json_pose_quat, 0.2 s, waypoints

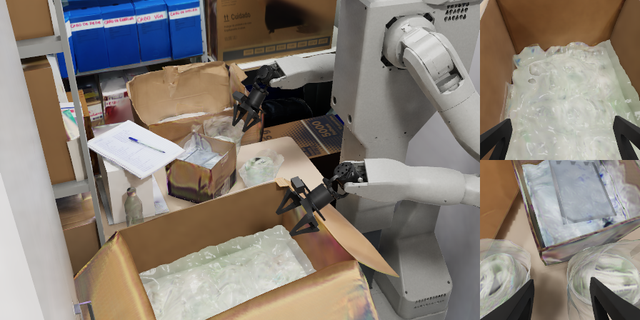R 410 -254 214, 61 32 -73, 48 -88 1, 49. L 444 349 278, 84 5 -54, 6 -100 0, 89. Camera 905 1509 1391, -22 -78 -59, -96 27 0
{"right": {"position": [0.410, -0.254, 0.214], "rotation": [0.086, -0.900, -0.230, -0.360], "gripper": 0.049}, "left": {"position": [0.444, 0.349, 0.278], "rotation": [0.014, -0.876, -0.028, -0.482], "gripper": 0.089}}

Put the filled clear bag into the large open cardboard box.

{"right": {"position": [0.404, -0.260, 0.214], "rotation": [0.098, -0.902, -0.285, -0.310], "gripper": 0.050}, "left": {"position": [0.438, 0.370, 0.283], "rotation": [0.017, -0.874, -0.031, -0.484]}}
